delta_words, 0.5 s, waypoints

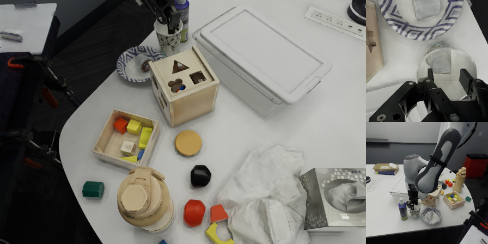R -46 502 594, 0 100 0, -40 0 91, 45. Camera 612, 0 89 46, 100 0 0

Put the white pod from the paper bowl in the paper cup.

R left 10 up 35 near 5 tipaway 1 cw 9 close 8
